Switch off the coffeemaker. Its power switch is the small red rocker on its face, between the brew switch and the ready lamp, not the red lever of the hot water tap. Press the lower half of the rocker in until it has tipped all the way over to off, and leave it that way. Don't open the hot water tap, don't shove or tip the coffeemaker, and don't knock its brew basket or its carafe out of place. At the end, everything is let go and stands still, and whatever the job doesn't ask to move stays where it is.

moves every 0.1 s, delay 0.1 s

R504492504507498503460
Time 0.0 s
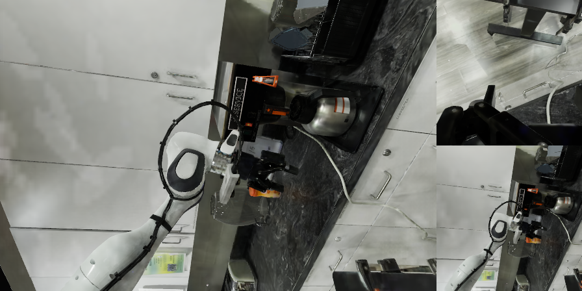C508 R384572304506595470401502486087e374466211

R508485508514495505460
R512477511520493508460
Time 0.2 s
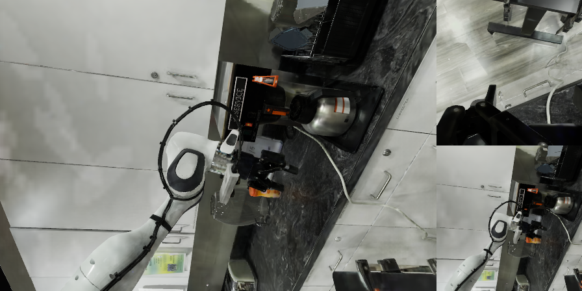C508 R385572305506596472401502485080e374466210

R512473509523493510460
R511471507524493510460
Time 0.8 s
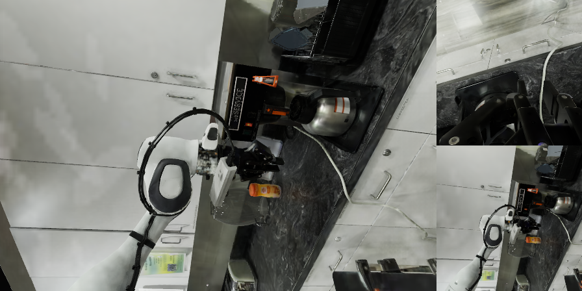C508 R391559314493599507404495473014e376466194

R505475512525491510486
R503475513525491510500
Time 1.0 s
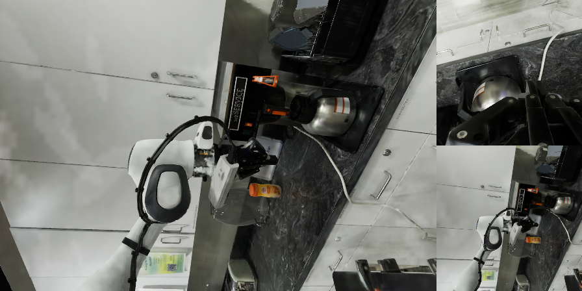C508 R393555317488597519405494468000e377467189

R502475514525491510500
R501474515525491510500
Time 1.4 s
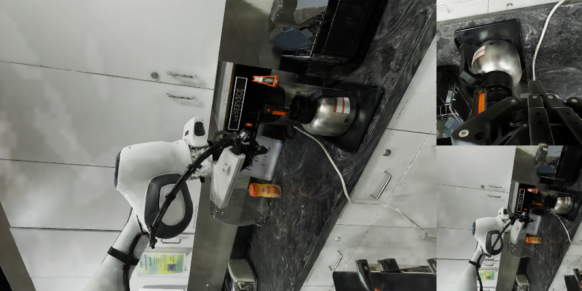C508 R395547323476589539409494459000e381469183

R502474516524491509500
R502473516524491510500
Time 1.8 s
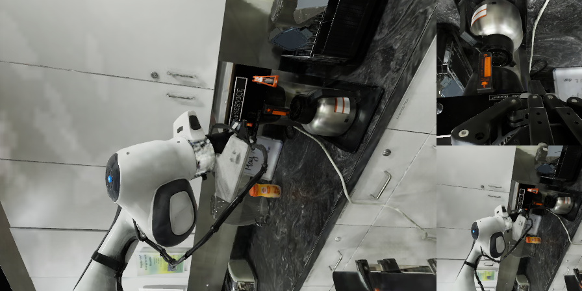C508 R397539329464575556413495451000e388471180

R504471517525491509500
R501478511518494507500
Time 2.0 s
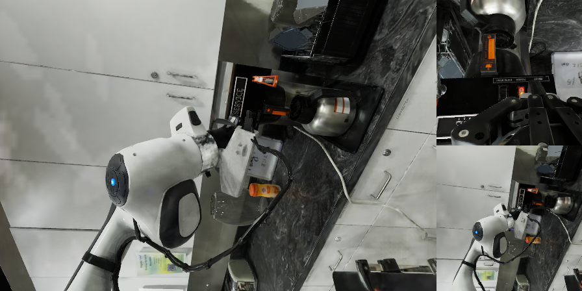C508 R398537331460568561415497448000e392472179

R500485506512496504500
R498490503507498502500
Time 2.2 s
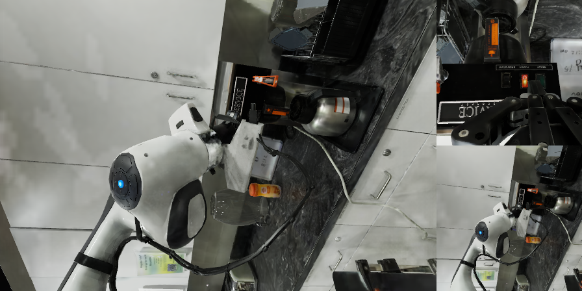C508 R398534332456562565417498445000e396473178

R498493502505499501500
R498495502504499501500
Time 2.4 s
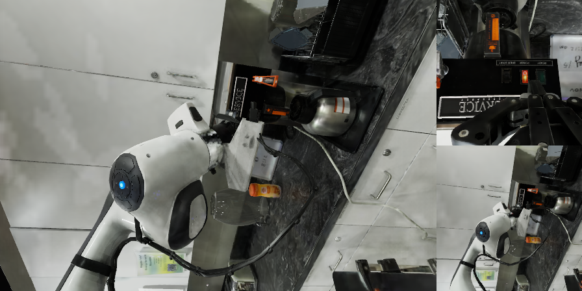C508 R398533333455560566417499444000e397474178

R499496501503499501500
R499497500
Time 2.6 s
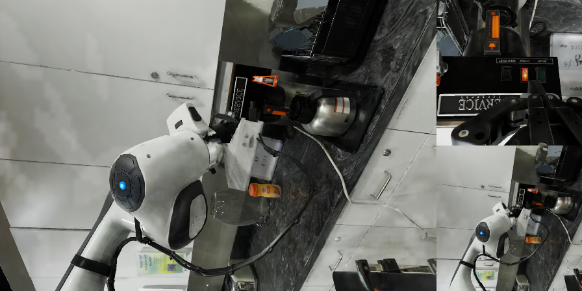C508 R398533333454559567417499444000e398474178

R499497500
hold
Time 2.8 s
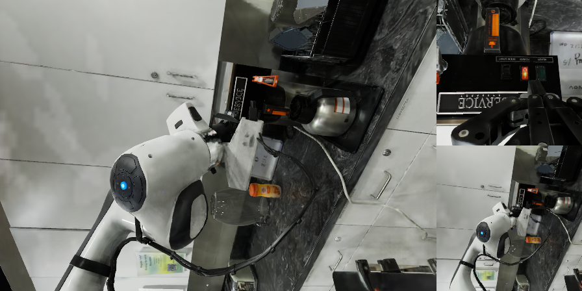C508 R398532333454558567418499443000e398474177

hold
hold
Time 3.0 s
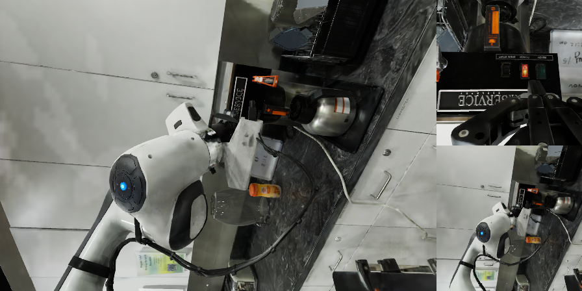C508 R398532333453558567418500443001e399475177

hold
R500502499
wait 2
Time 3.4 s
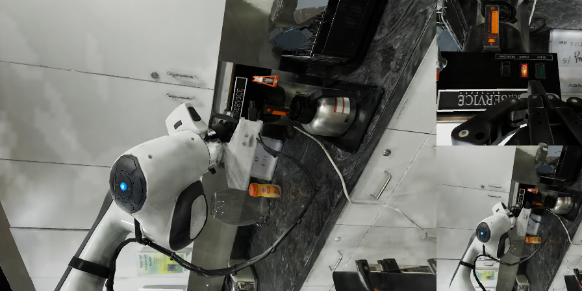C508 R398532333453558567418499443001e399475177

hold
hold
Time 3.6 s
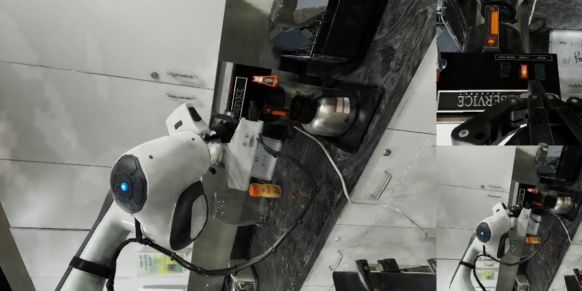C508 R398532333453558567418499443001e399475177

hold
R499514505
R498526509
R497533512
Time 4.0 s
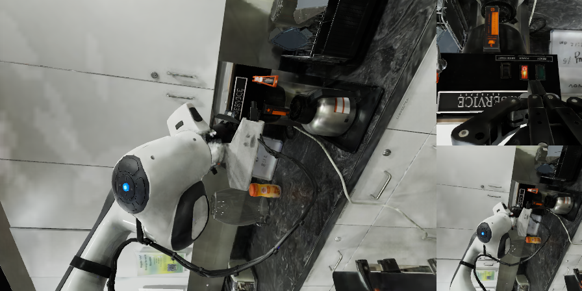C508 R398533333453557567418499443000e399475178

R495533516
R495527517
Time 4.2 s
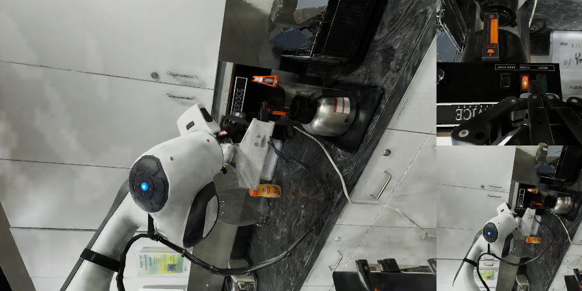C508 R397538335453557568418499443000e401475180

R496521517
R499513513
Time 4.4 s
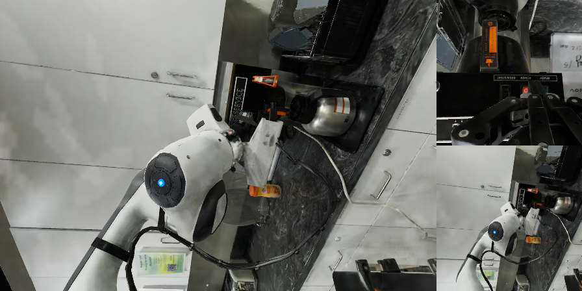C508 R395543337453557567418499443000e402474183

R499506513
R499501513
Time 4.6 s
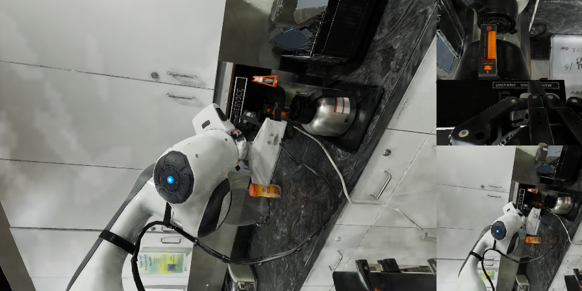C508 R394545338453557567418499443000e403474185

R500498513
R500498514
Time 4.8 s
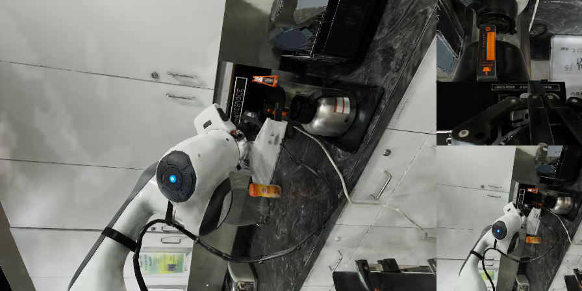C508 R394545338453557567418499443000e403474186

R500498515
R502498513
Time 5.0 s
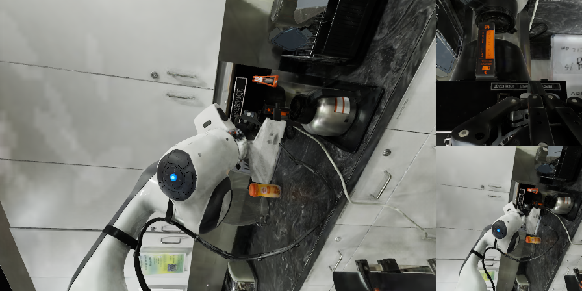C508 R393545339453557567418499443001e403473187

R502498513
R502498512
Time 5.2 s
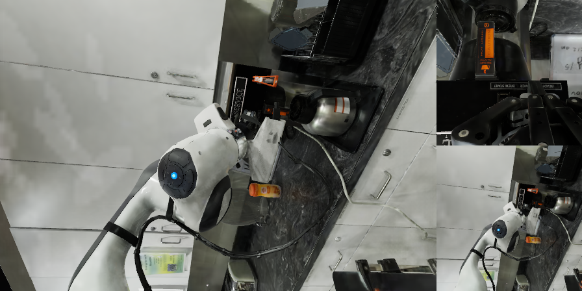C508 R392545340453557567418499443001e403473188

R502497512
R502497512
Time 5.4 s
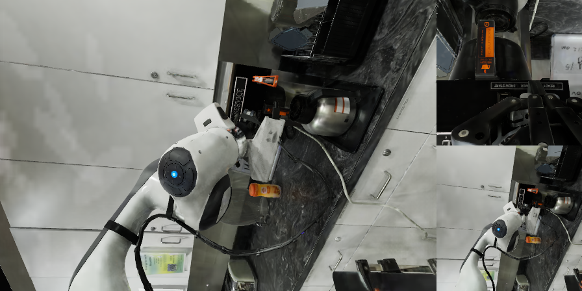C508 R392545341453557567418499443001e403473189

R503497510
R503498509
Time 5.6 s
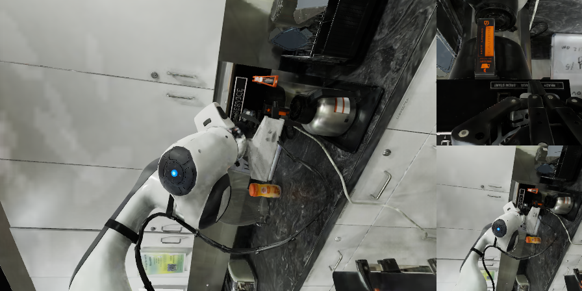C508 R392545341453557567418499443001e403473189

R504498508
R504498508
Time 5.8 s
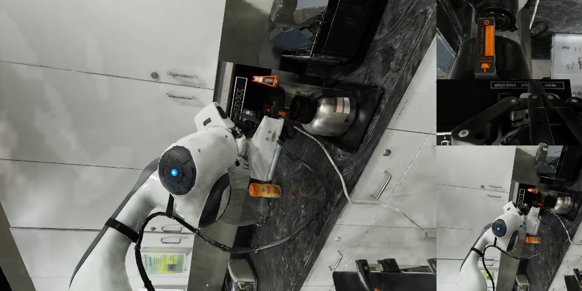C508 R392545341453557567418499443001e403473189

R504497508
R503498507
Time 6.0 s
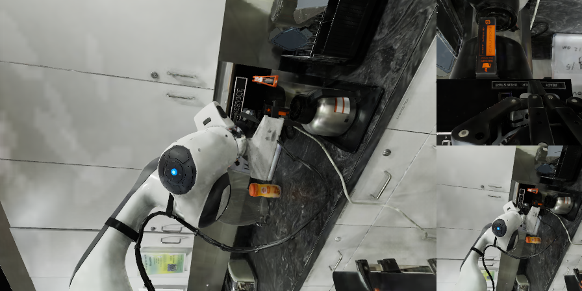C508 R392545342453557567418499443001e402473190

R501499505
R500500503
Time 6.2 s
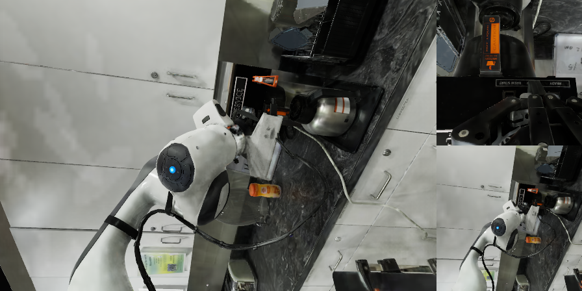C508 R393545343454558567417500444000e402472191

R498500501
R498499500
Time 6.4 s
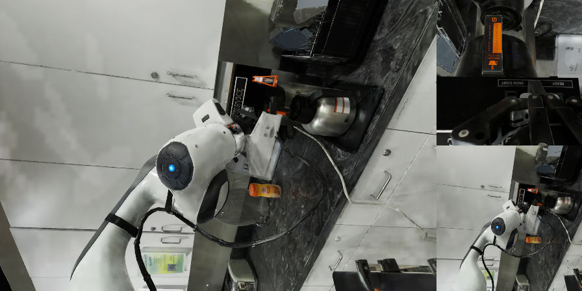C508 R393545344454558567417500444001e401472191

R498498500
R498498499
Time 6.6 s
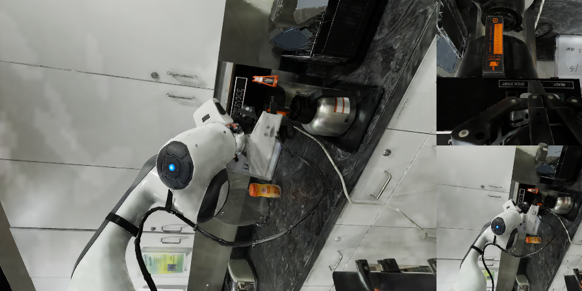C508 R393545344454558567417500444001e401472192

R501495493
R505493487
R510483477500499501540
R515474468500499500540
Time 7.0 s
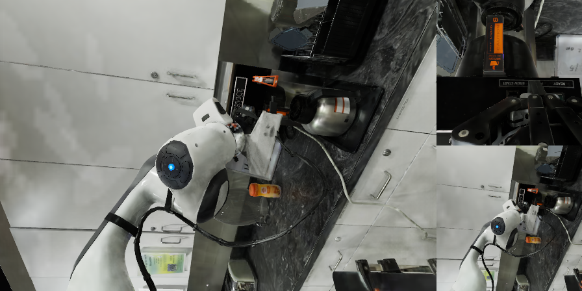C508 R394544343454558567417500444003e401472190

R519464459500500500540
R520459454500500501540
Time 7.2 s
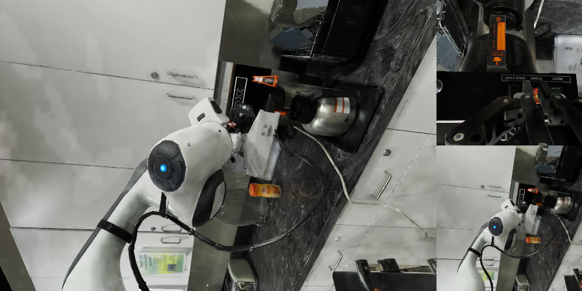C508 R397541340454558567418500443017e400472187

R512470462500501501540
R505483472500501501540
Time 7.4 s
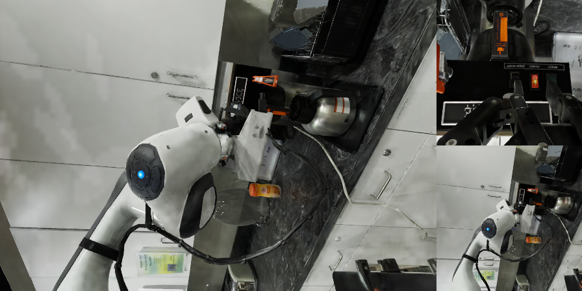C508 R400535336454557567418501443036e399473181

R498496482499500500540
R494504487497500500537
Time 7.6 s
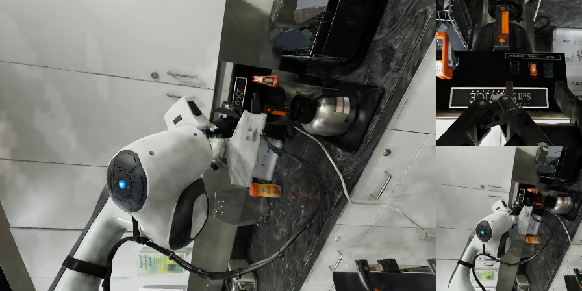C508 R402531333453556569418501443055e399475177

R494507488497500499528
R496506489497501499518
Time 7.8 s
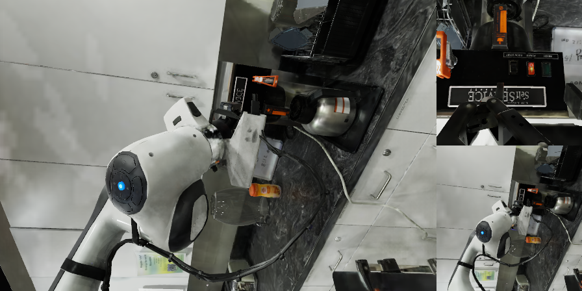C508 R402531333453556568418500443074e399475177

R497504490498501499509
R500501492
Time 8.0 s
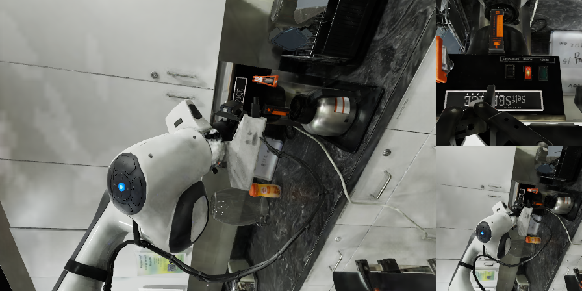C508 R401533331453558567418500443088e399475176

R501499495
R501499498
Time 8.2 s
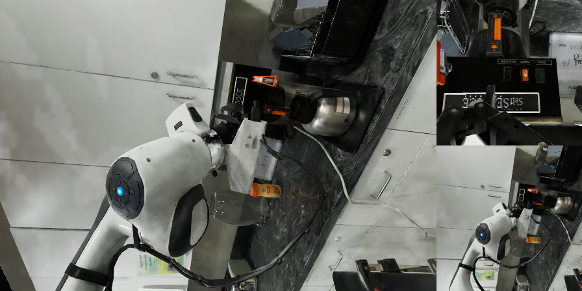C508 R401533330454558567418500443088e398475175

hold
hold
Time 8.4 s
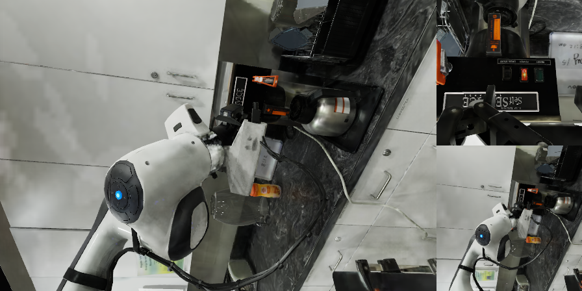C508 R401532330454558567418500443088e398476174

R500501502
R501500502
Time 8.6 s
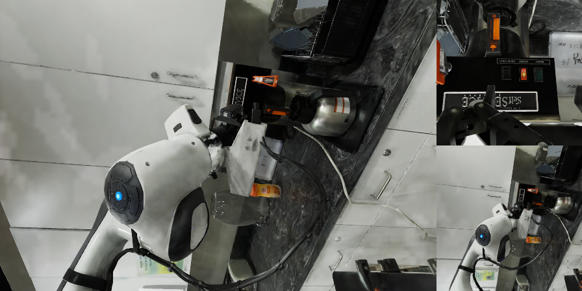C508 R401532330454558567417500443088e399476174

R501500502
R501500502
R501500502
R501500502
R501500502
R501501502
R501501502
R501501502
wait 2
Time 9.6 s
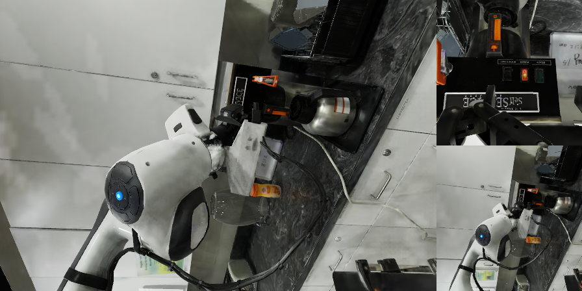C508 R401532330454558567417500444088e398476174

done
